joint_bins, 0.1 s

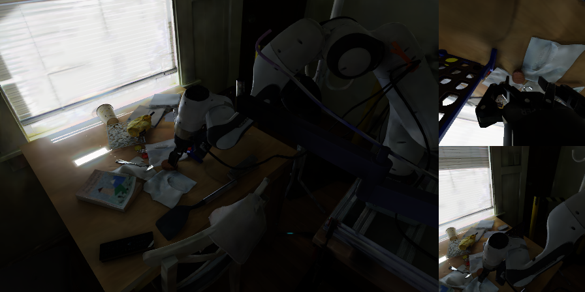R joints 38 41 -3 -97 -21 154 35, 619 418 87, 34 2 -94, -31 95 -9, 79. Camera -19 880 784, 52 -57 -63, -73 -68 1

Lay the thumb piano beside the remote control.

128 129 127 128 128 131 131 227
